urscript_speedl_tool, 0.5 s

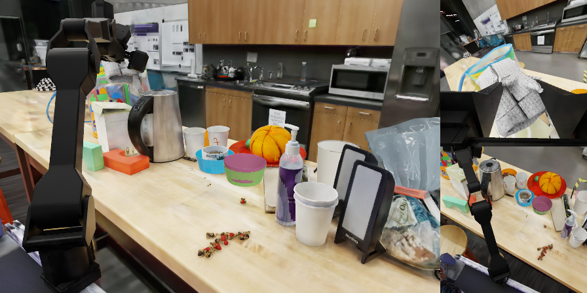R -322 49 1013, 0 36 93, 95 29 -11, 53. Camera 357, 0 33 94, 100 0 0

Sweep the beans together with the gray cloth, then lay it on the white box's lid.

speedl(in_tool([-0.002, 0.000, 0.001, 0.00, 0.00, 0.00]), a=5)
rq_move(116)
